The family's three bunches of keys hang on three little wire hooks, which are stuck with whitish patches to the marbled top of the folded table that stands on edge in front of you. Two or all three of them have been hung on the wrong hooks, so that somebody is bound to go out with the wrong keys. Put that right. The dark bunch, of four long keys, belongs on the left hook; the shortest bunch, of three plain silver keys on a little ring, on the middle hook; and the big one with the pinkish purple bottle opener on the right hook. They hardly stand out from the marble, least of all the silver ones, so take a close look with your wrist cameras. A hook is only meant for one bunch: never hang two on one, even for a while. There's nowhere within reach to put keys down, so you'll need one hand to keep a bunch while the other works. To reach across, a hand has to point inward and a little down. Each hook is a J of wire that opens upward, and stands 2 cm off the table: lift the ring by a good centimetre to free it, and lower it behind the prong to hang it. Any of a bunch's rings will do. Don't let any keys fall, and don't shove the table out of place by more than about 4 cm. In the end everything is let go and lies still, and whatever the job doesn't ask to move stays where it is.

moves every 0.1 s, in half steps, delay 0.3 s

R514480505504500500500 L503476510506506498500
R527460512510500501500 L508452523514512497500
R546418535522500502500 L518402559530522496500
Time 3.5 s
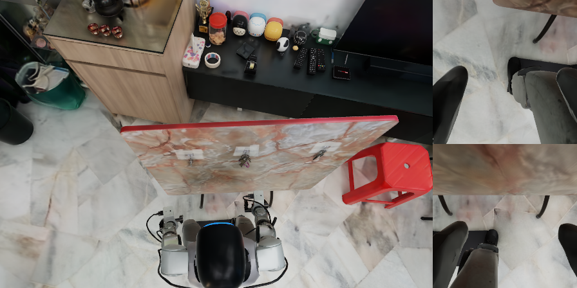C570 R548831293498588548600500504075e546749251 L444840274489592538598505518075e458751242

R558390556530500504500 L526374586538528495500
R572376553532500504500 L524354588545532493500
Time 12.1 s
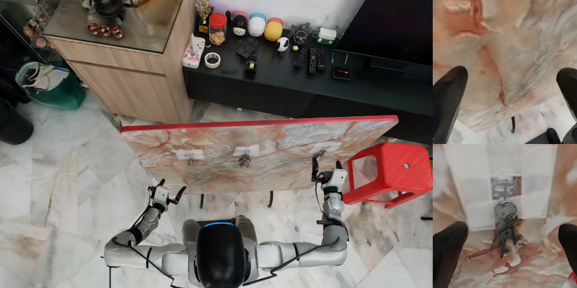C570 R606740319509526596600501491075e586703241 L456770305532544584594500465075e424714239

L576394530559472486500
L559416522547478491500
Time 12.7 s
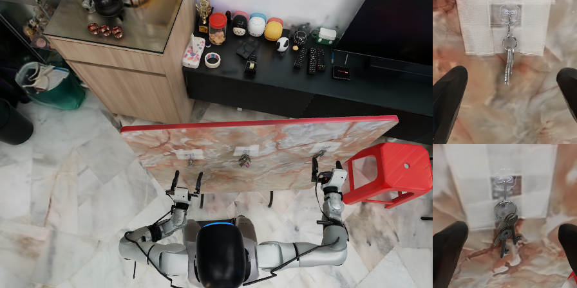C570 R606740319509526596600501491075e586703241 L473751312514505599599499486075e430729244

L502494498
L502494498
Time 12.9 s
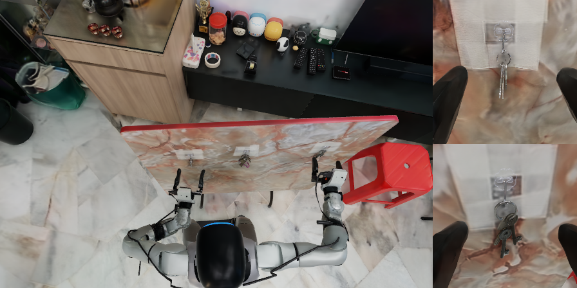C570 R606740319509526596600501491075e586703241 L475747313511498599599499489075e432731245

L502494498
L502494500
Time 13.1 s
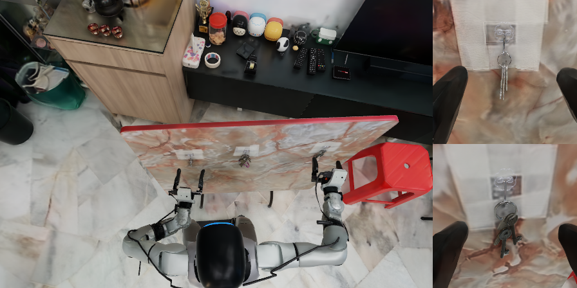C570 R606740319509526596600501491075e586703241 L475747313510497599599499489075e432731245

L502496500
hold
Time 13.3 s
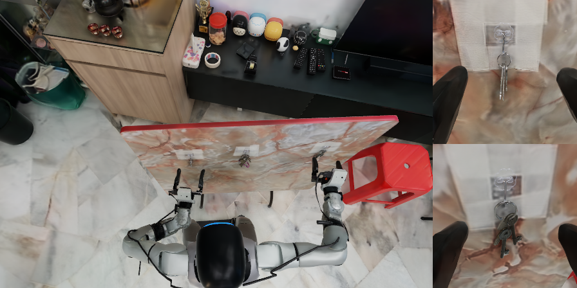C570 R606740319509526596600501491075e586703241 L475747313511497599599500489075e432731245

hold
hold
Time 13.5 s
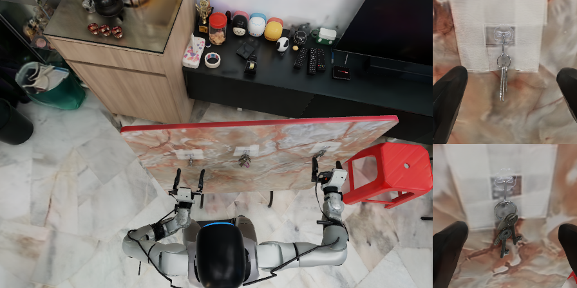C570 R606740319509526596600501491075e586703241 L475746313511496599599499489075e432731245

hold
R501506520500500500492 L499506520500500500492
R499512540500500500492 L495514542500500500492
R500520548498500500484 L492518556500498502484
R503522540494500498484 L490518553498498502484
R504518532494500498484 L491514543498498500484
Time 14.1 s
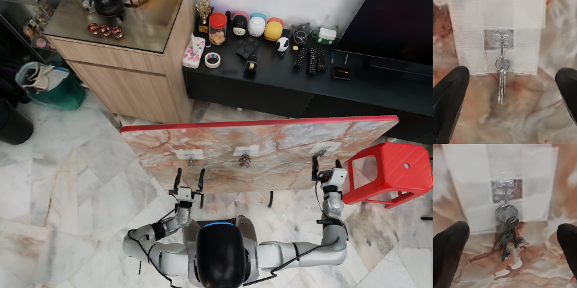C570 R606740320509525596600502491073e586704242 L476746314511496599599499489072e432731246

R502514526494500498484 L491510537498498500484
R499512514494500498484 L492506523498498500484
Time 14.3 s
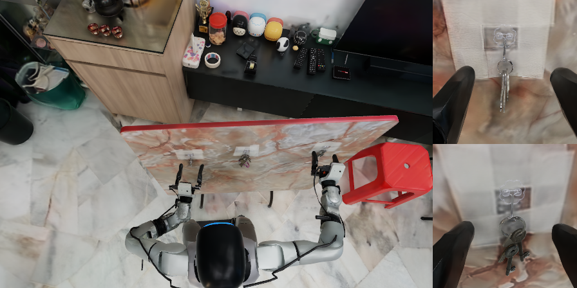C570 R605740326508523597600503491061e585709245 L475747319511495599599500489059e433733248

R498510506496500500489e498514500 L495502514500498500484
R498506502498500500484e500510496 L498502506500498500484
